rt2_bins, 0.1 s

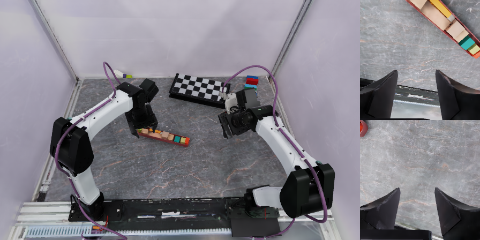R 274 -237 152, 46 21 -86, 43 -90 1, 58. L 284 117 140, 17 3 -98, 36 -93 3, 58. Camera -189 -17 906, 57 -1 -82, -2 -100 0

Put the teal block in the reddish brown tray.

0 128 128 128 128 128 128 78 126 136 130 129 123 114 73
